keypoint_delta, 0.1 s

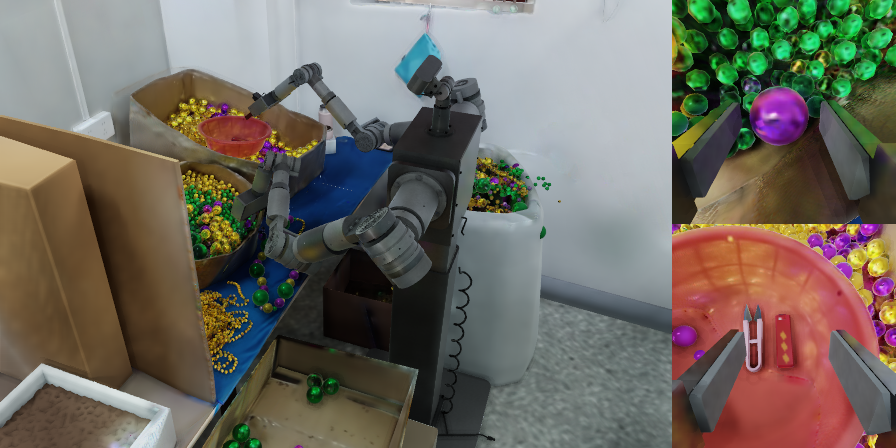R -317 987 2176, -65 65 39, 51 0 86, 44. L -290 1152 1696, -31 91 27, 65 0 76, 41. Camera 1258, 0 56 83, 100 0 0

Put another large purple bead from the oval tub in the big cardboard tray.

R500500500502500504498500496 L500500500497500497503500504
